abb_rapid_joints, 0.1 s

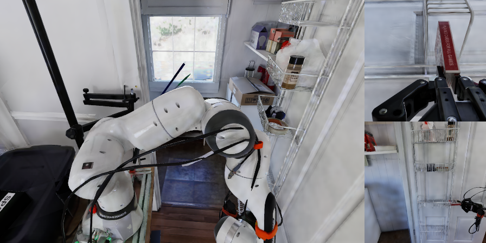R joints 4 61 -16 -122 134 78 -80, 583 79 -43, 73 68 1, 0 -2 100, 14. Camera 185 -378 661, 6 84 -53, 100 -7 1
MoveAbsJ [3.7,60.8,-15.9,-122.4,133.7,77.8,-80.5], vmax, fine, tool0;
g_MoveTo 13.7;

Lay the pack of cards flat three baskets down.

MoveAbsJ [5.9,59.4,-11.6,-123.9,140.8,81.2,-83.5], vmax, fine, tool0;
g_MoveTo 0.1;
